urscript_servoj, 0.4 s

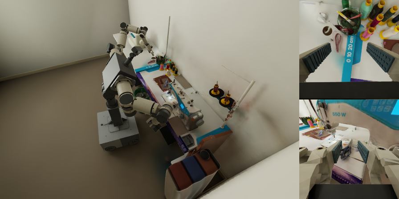R joints 45 49 76 116 -73 -86 -18, 560 -351 134, 79 51 -34, 54 -84 0, 36. L joints -95 43 50 -101 78 -66 123, 638 471 208, 41 11 -91, 26 -97 0, 76. Base. Head -46 47. Camera 134 -1119 1254, 19 62 -76, 96 -29 0
servoj([0.7911, 0.8547, 1.3269, 2.0159, -1.2704, -1.5045, -0.3166]) # right
rq_move(134) # right
servoj([-1.6577, 0.7506, 0.8724, -1.7670, 1.3654, -1.1458, 2.1509]) # left
rq_move(0) # left
set_base([0.000, 0.000, 0.0000])
set_head([-0.8001, 0.8224])

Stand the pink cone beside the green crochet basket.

rq_move(135) # right
set_base([0.010, -0.017, -0.0353])
set_head([-0.7987, 0.8228])
